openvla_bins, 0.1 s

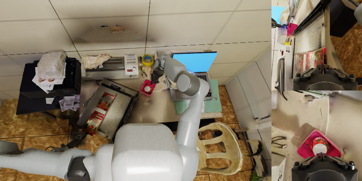R 129 -49 1251, -21 44 87, 29 88 -37, 0. L -366 324 1131, 56 -38 74, -21 80 57, 6. Camera 1234, 1 -40 -92

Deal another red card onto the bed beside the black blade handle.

128 128 128 128 128 128 0 129 119 118 127 127 128 0
